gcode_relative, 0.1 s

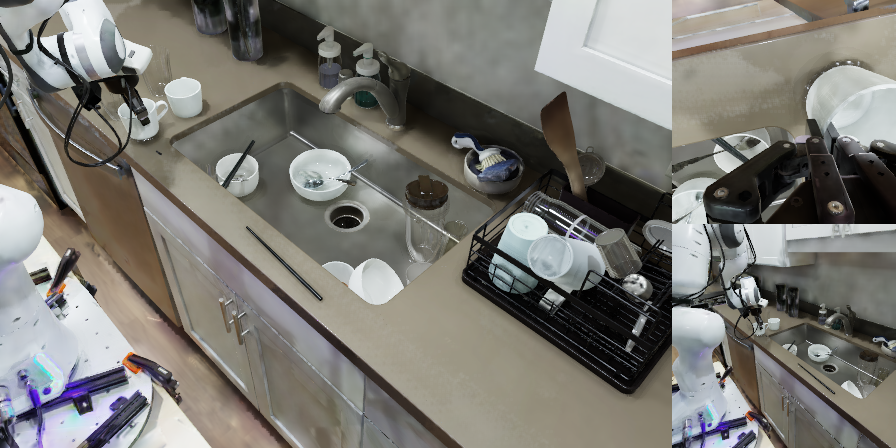R 456 422 70, 21 7 -98, 16 98 11, 7. Camera 17 -743 887, 47 52 -72, 73 -68 -1

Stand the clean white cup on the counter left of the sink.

G91 G1 X0.5 Y0.1 Z-2.7 A0.0 B0.0 C0.0 S0.0
